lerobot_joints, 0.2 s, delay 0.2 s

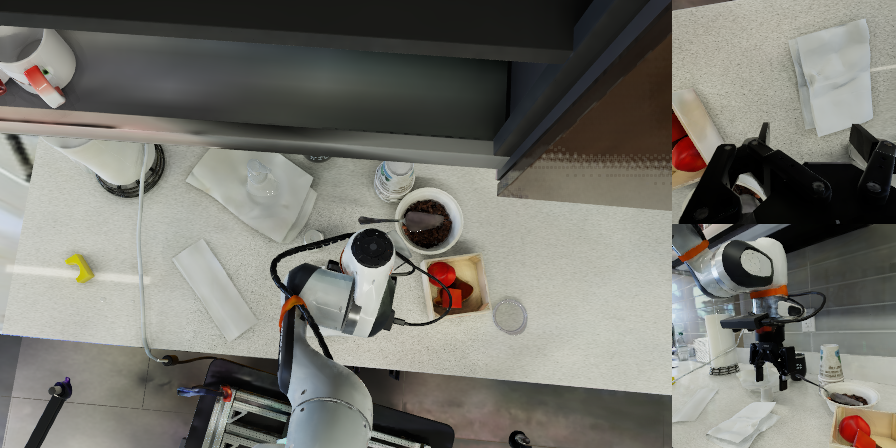R joints 5 -17 -3 -154 0 133 0, 378 13 112, -7 1 -100, -2 100 1, 88. Camera 232 20 1462, 19 5 -98, 27 -96 0
{"j1.pos": 4.5, "j2.pos": -17.5, "j3.pos": -3.1, "j4.pos": -153.8, "j5.pos": 0.4, "j6.pos": 132.8, "j7.pos": -0.3, "grip.pos": 99}

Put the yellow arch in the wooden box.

{"j1.pos": 9.0, "j2.pos": -18.0, "j3.pos": 3.8, "j4.pos": -152.7, "j5.pos": 4.7, "j6.pos": 128.8, "j7.pos": 13.6, "grip.pos": 100}
